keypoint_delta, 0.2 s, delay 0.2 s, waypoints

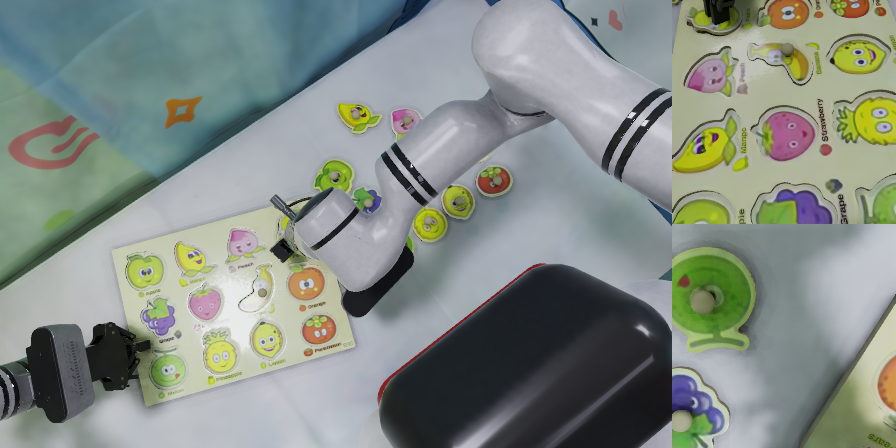R -59 843 133, -20 97 16, -68 -2 -73, 11. L -268 847 -24, 46 86 22, 21 13 -97, 0. Camera 864, 0 99 17, 100 0 0

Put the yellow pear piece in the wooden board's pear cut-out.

R489499509515506473531507488 L499503499496501500496501500
